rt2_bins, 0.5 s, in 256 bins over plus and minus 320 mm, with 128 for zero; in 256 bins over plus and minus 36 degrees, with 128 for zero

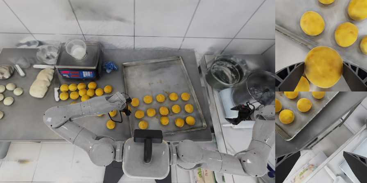R 284 -607 155, 27 34 -90, 79 -61 0, 89. L 299 140 94, 11 -17 -98, -75 -66 2, 72. Camera -14 49 1135, 41 1 -91, 5 -100 1

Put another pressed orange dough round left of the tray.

0 128 128 128 128 128 128 0 135 186 131 129 128 127 57
